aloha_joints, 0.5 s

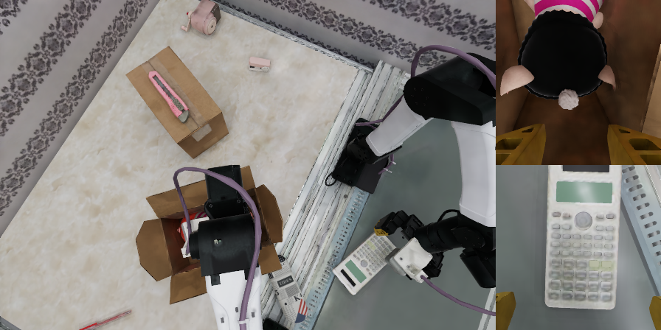R joints 143 84 50 -50 24 74, -163 -96 75, 17 39 -90, 92 -39 0, 92. L joints -51 102 97 -78 0 -98, 208 20 180, 8 -8 -99, 70 -70 12, 40. Camera 171 6 767, 11 -17 -98, -89 -46 -2
[-0.894, 1.775, 1.689, -1.363, -0.002, -1.719, 0.43, 2.494, 1.466, 0.878, -0.866, 0.419, 1.294, 0.99]

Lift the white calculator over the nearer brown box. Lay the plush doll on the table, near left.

[-0.931, 1.760, 1.502, -1.173, -0.014, -1.751, 0.42, 2.490, 1.588, 0.736, -0.575, 0.416, 1.290, 0.99]
